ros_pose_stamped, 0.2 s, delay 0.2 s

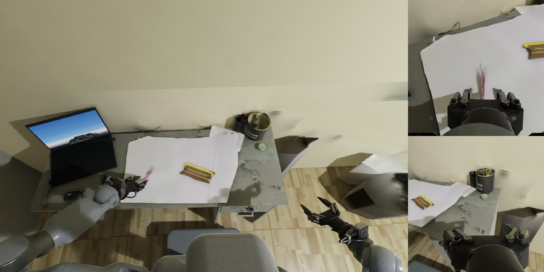R 291 -461 231, 75 30 -59, 35 -94 -3, 89. L 466 330 42, 57 -29 -76, -45 -89 1, 50. Camera 77 9 1194, 49 -1 -87, -1 -100 0
right_pose: {position: {x: 0.2912, y: -0.4607, z: 0.2311}, orientation: {x: -0.879, y: -0.152, z: -0.442, w: 0.092}}
right_gripper: {position: 0.0894}
left_pose: {position: {x: 0.4664, y: 0.3305, z: 0.0415}, orientation: {x: 0.914, y: -0.215, z: 0.334, w: 0.082}}
left_gripper: {position: 0.0501}

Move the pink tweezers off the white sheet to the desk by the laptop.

left_pose: {position: {x: 0.4632, y: 0.3301, z: 0.0317}, orientation: {x: 0.914, y: -0.217, z: 0.332, w: 0.082}}
left_gripper: {position: 0.0499}
